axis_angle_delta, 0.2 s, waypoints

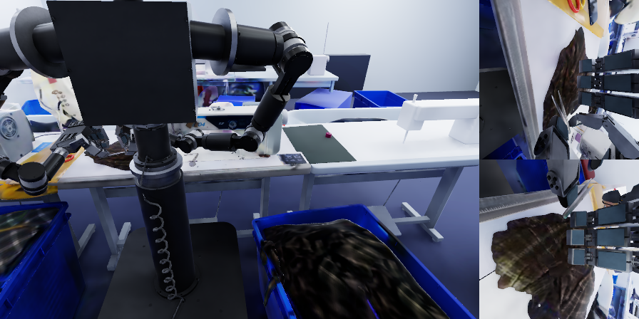R 253 198 85, 1 24 -97, -92 -37 -10, 9, tips -112 -72 125, -91 -89 120, -64 -102 118, -42 -120 111. L 222 275 111, 24 -40 -89, 91 40 7, 48, tips -112 63 133, -113 117 132, -87 135 131, -66 157 126. Camera -812 -185 621, 87 -10 -49, -11 -99 0

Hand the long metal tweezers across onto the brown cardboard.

right position: 0.2 -0.1 0.2; rotation: 0.79 0.49 -0.37 0.7; gripper: 0.9; thumb: 0.0 0.0 0.0; ring: 0.0 0.0 0.0
left position: 0.3 -0.5 -0.7; rotation: -0.32 -0.70 0.65 0.4; gripper: 4.7; thumb: 0.0 0.0 0.0; index: 0.0 -0.1 0.0; middle: 0.0 0.0 0.0; ring: 0.0 -0.1 0.0
